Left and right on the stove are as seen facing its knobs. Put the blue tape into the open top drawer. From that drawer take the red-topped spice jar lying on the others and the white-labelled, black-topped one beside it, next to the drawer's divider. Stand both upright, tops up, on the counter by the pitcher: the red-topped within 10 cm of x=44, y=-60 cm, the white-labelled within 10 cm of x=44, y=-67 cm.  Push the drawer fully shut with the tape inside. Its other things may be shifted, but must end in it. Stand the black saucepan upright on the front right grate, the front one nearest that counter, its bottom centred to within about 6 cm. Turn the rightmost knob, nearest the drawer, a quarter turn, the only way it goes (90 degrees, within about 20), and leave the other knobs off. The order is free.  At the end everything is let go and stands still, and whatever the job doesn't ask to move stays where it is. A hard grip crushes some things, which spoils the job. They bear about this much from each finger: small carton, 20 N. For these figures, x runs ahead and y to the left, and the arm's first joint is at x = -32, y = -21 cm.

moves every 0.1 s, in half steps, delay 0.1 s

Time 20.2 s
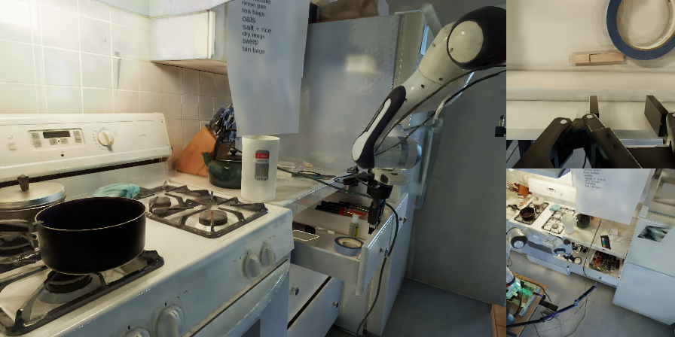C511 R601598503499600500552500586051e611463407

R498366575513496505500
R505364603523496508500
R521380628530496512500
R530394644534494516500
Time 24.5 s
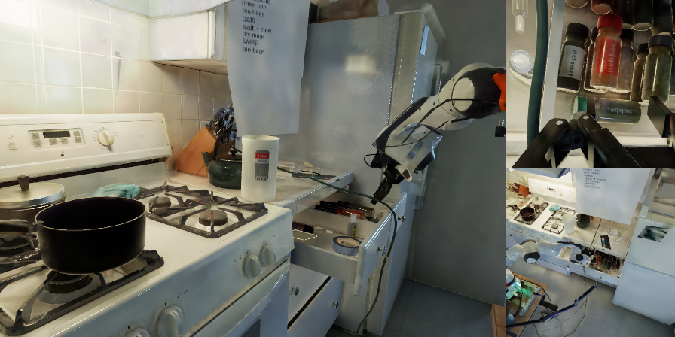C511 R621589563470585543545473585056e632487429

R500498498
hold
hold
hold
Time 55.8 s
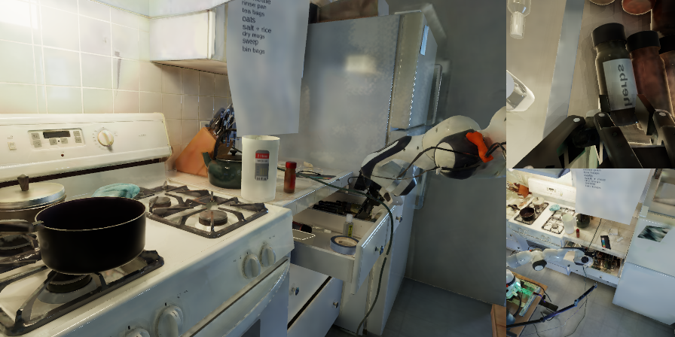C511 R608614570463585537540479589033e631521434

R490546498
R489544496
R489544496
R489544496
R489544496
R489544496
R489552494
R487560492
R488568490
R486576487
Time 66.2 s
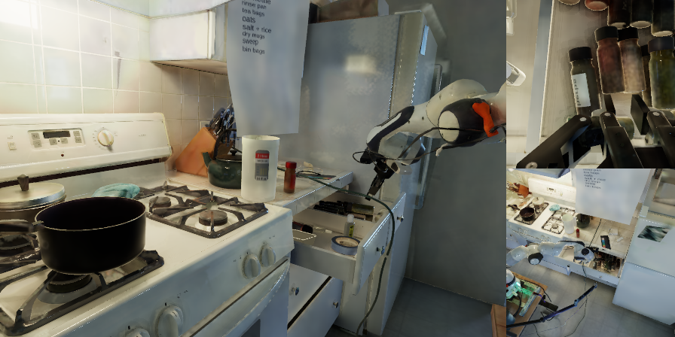C511 R617586570476590535545479587021e629499432

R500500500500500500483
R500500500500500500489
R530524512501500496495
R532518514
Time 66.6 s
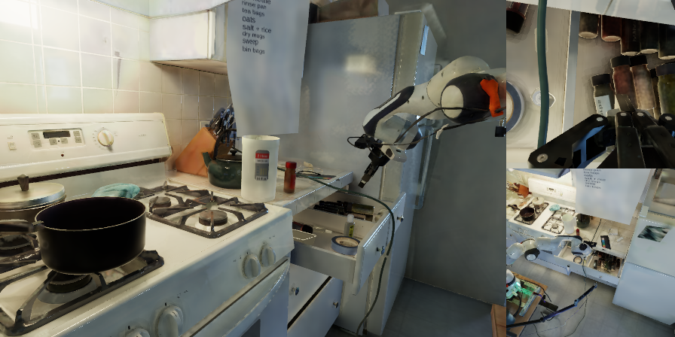C511 R608577565471590533547484587000e626489428

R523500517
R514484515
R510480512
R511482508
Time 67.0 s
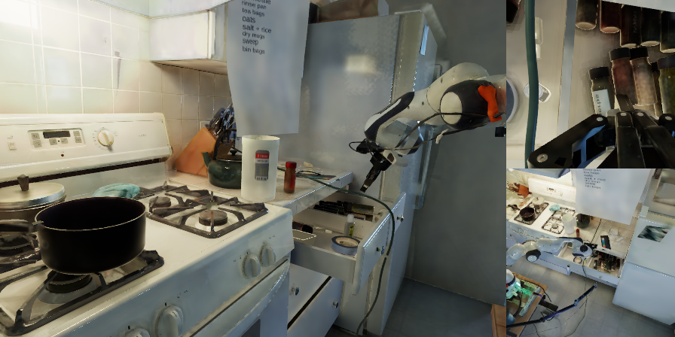C511 R610580567471590533547483587000e627492430

R509490504
R508496499
R505500497
R501502496
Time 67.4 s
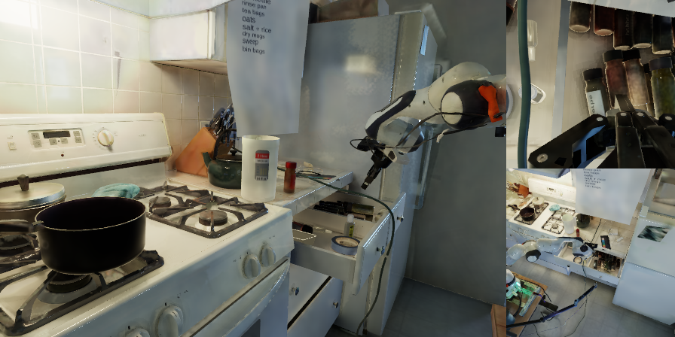C511 R611578568471589535547482586000e627492430

R501502496
R499502496
R511528498499500496518
R520554502498498491518
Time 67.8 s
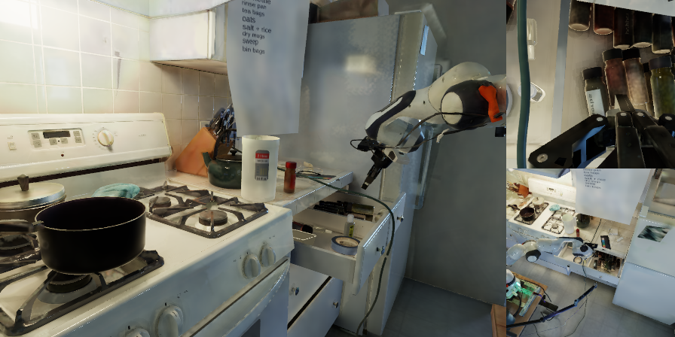C511 R611578568472590534547482586002e627492430

R533586506498496487538
R540610514499494486528
R537616519501492486530
R532616524502492488520
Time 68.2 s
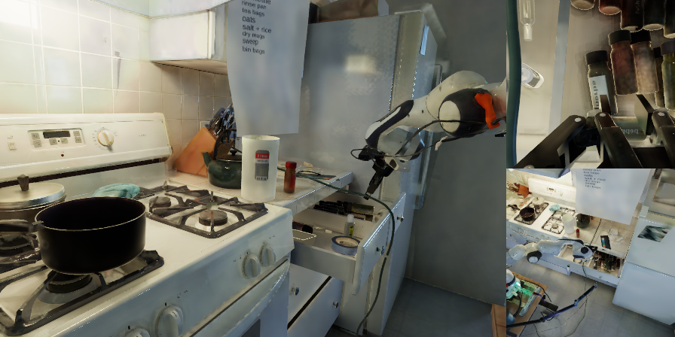C511 R616589566476592531545482588036e628497431

R520606524506492491511
R512598521507492493500
R505584519507494493500
R501574516507494495500
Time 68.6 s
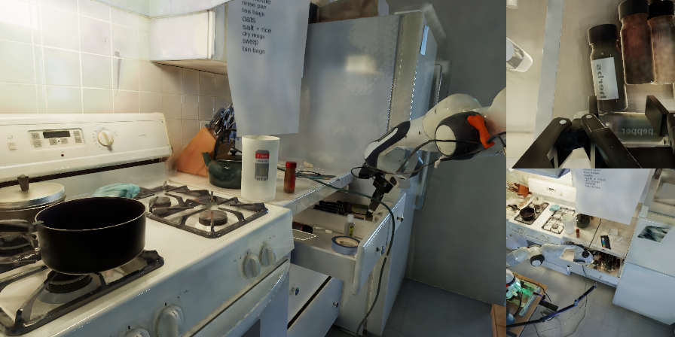C511 R619605567480593530542481589052e629509434

R501548516507494497500
R501524516506496499500
R503506517506496499500
R501498516506496499500
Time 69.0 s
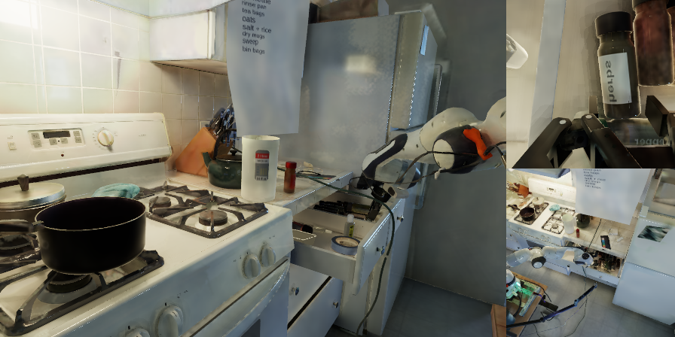C511 R619613567481594530541480589052e629516434

R501496514
R500500510
R501504508
R501504504
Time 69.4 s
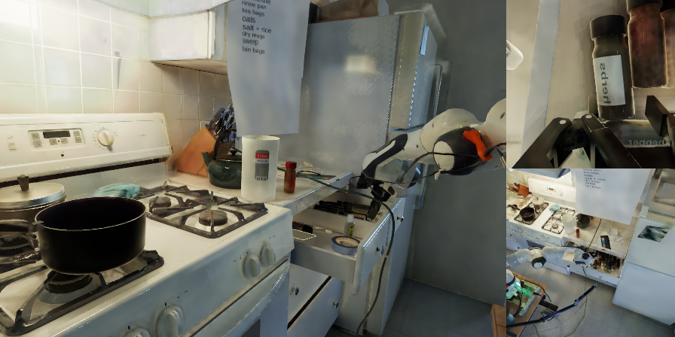C511 R619613568481593531540478589052e629517434

R499504504
hold
hold
hold
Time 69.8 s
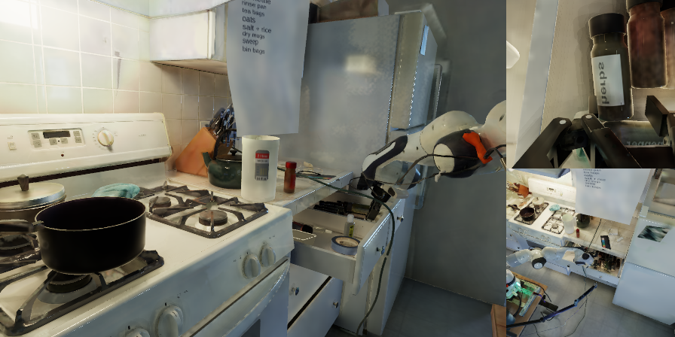C511 R619613569481593532539477589052e630518434

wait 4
R501512496498498502500
R501526496500496502500
R501538496500494502500
R500544498500494502500
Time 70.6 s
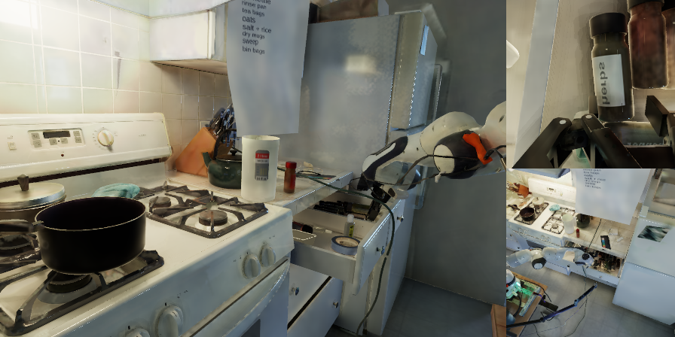C511 R620615569481593532538477589052e630520434

R499540506502496500500
R496534511504496501500
R495530515506496499494
R500500500500500500500
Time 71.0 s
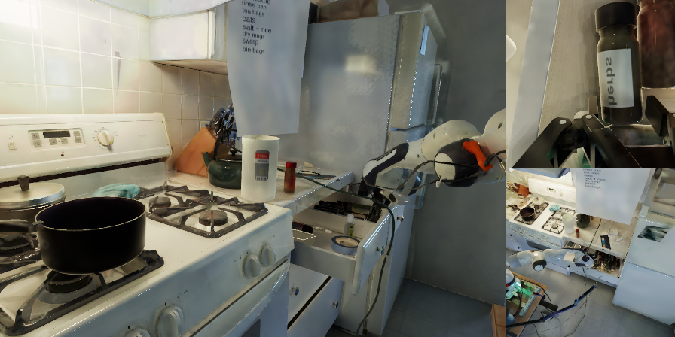C511 R620619569480593532537477590051e631524434

R500500500500500500504
R501496496498500500506
R501496496
R501496496
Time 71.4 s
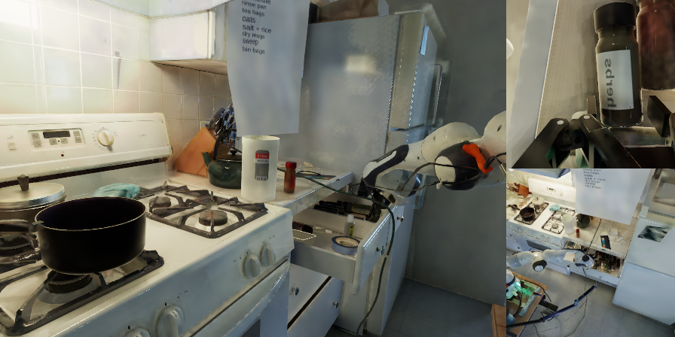C511 R620619569480592533537476590053e631526434

R501496496
R501496496
R502496502500500498500
R504496509505500495500
R505496515507498493495
R507500520508498491495
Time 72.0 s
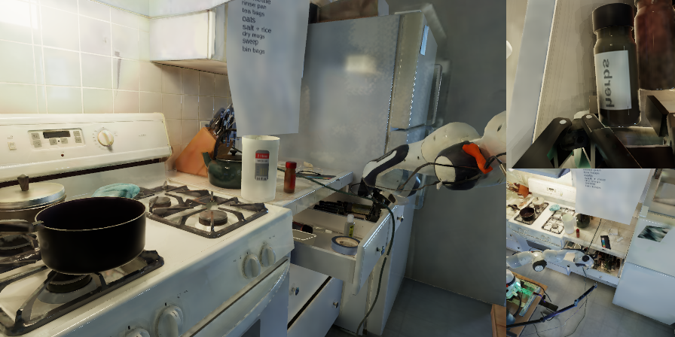C511 R620619570480592534537475590051e632526434

R505502515508498491500
R504506513505498493500
R502508509503500494500
R503514507503500494500
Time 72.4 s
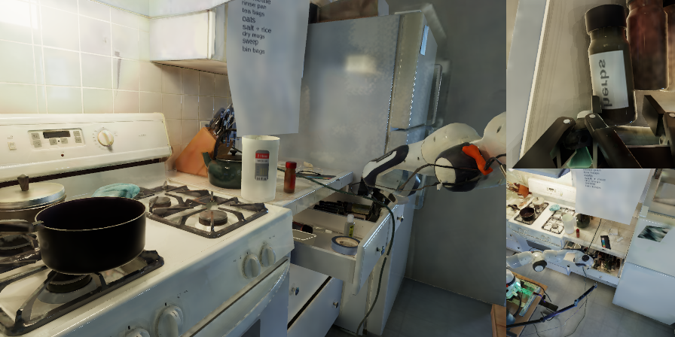C511 R621618571481592535536473589046e632527434

R501518504
R501522504
R503524505
R504524503
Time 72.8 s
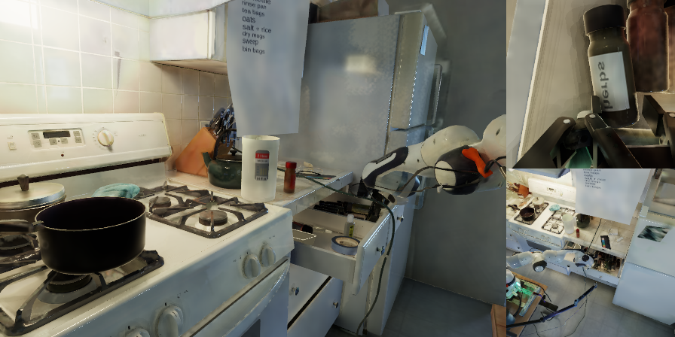C511 R620619572482591536535472589046e632528434

R506526503
R506522501
R506520499e509538494
R506518499
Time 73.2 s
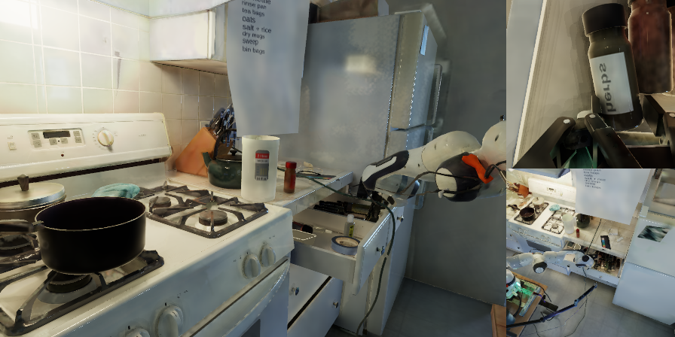C511 R620620572482591537535471589047e633532433

R505516497
R505514497
R505514497
R505514497
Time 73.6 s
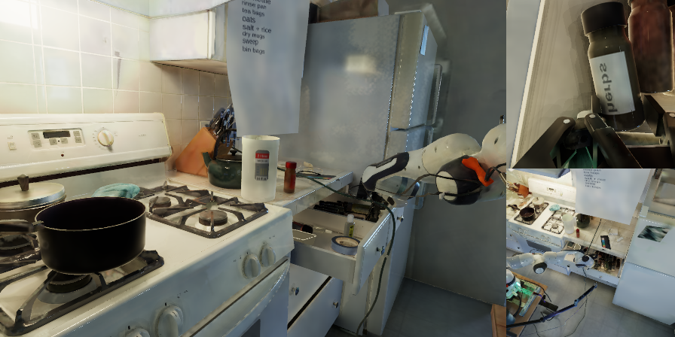C511 R620621573482591537535471589047e633534433

R503510496
R503508496e502504498
R501506496
R501506496
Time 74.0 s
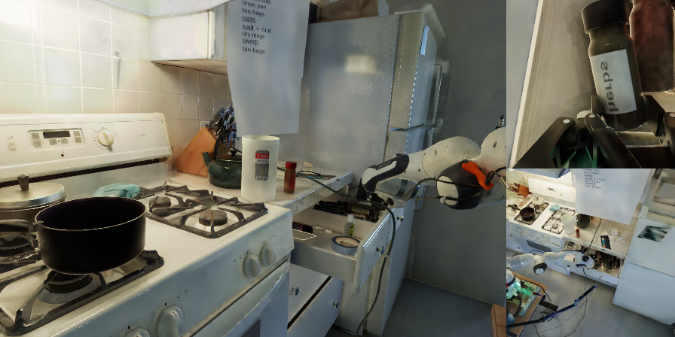C511 R621621573483591537535470589047e633536433

R501506496
R501508496500494498500
R499510496501488496500
R496508497503484494500
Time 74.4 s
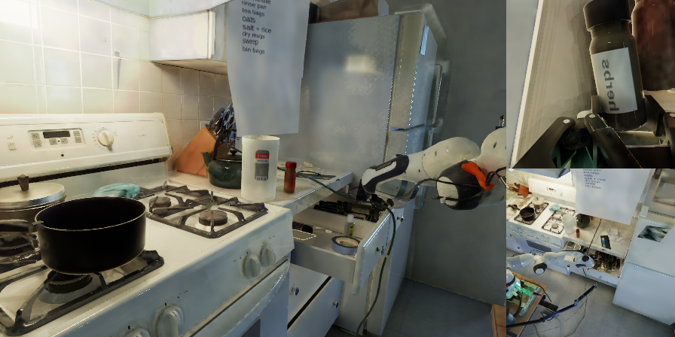C511 R621622572484592537535471589047e634536432

R496508497503480494500e500498500
R496508497503482494500
R498508498502486498500
R498508498502490500500
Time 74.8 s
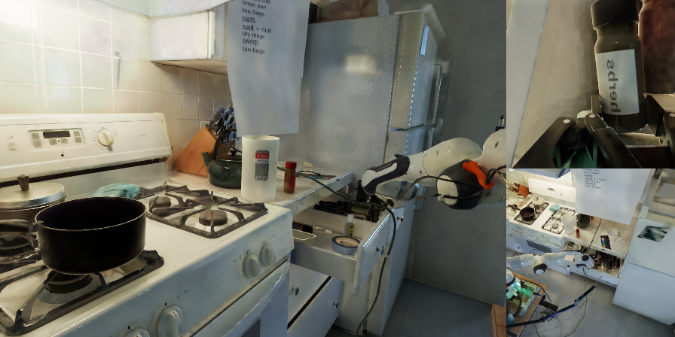C511 R621622572485592536529469590047e634537432

R498508498502490500500
R498508498502492498500
R498508498502492498500
R498508498502492498500
